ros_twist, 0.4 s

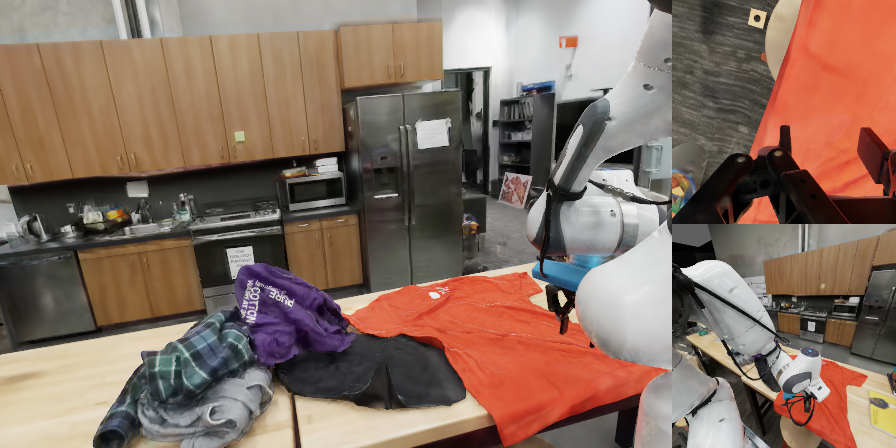R 295 -168 120, 5 2 -100, 95 31 6, 52. Camera -212 437 576, 94 -23 -26, -26 -96 -10

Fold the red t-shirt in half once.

twist: {linear: {x: -0.012, y: -0.006, z: -0.054}, angular: {x: 0.00, y: 0.05, z: -0.29}}
gripper: {position: 0.053}
